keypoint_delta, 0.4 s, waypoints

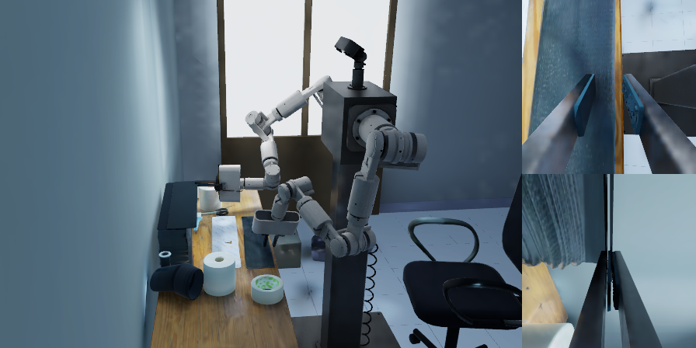R -267 763 1975, -100 0 2, 0 -100 0, 1. L 33 904 1705, -14 86 49, 99 11 10, 27. Camera 928, 0 34 94, 100 0 0

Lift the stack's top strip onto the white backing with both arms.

R497501491501519507501479507 L490471494481505494474493492
